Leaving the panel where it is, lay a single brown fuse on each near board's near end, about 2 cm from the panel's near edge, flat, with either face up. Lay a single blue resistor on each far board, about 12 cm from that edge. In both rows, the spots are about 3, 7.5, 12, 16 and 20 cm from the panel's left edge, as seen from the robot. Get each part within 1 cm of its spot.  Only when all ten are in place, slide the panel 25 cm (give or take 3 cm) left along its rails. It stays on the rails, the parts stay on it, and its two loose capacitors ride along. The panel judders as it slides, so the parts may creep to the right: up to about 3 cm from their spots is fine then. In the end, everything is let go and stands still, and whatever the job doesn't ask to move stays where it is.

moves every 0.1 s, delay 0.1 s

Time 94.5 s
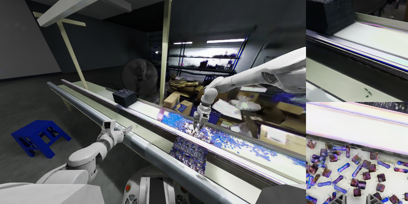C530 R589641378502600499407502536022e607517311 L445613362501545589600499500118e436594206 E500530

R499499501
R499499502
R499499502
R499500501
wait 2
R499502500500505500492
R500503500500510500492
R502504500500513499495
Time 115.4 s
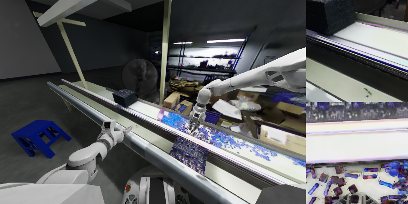C530 R580642378501600500419501559012e609517309 L445614362501545589600499500118e436594206 E500530

R502506500
R503505500
R502502501
R502501502
R502501502
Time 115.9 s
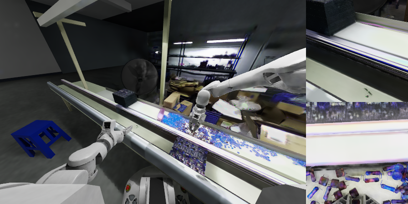C530 R580643377501600499419501559012e608517310 L445614362501545589600499500118e436594206 E500530

R502501501
hold
R501502500
R501502500
R501503500
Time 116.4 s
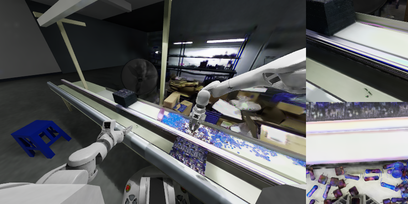C530 R580644378501600500419501559012e608518310 L445614362501545589600499500118e436594206 E500530

R501503500
R500502500
R500502500
hold
hold
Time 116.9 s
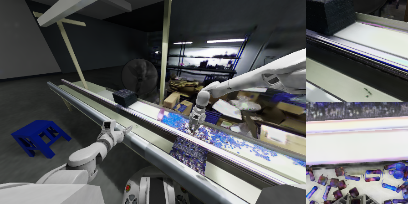C530 R581645378502600500419501559012e608518310 L445614362501545589600499500118e436594206 E500530

hold
R501501500500500500488
R500501500500500500488
R500500500500500500492
R500500500500500500492
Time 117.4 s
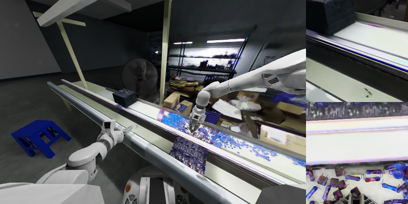C530 R581645378502600500419501559008e608518310 L445614362501545589600499500118e436594206 E500530

R500500500500500500492
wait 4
R500496500
R500491500
R498483493500507500492
R495478486500514501492
R492482478500518501492
R491487472500519500492
R490493468500520500492
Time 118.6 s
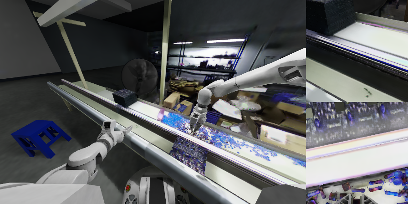C530 R578639370501600499432502573008e613512305 L445614362501545589600499500118e436594206 E500530

R489495468501520500492
R489496468501519500492
R488496468501519500492e514501482
R489497468500519500492e513505483
R488498466500520501492
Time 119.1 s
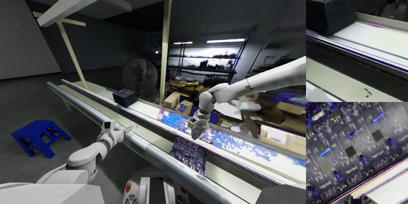C530 R574638353502600499461502592008e619509296 L445614362501545589600499500118e436594206 E500530

R488498466500519501492
R488497467500519500492
R489498467500519500492
R490500464500519500492
R490502462499519500492
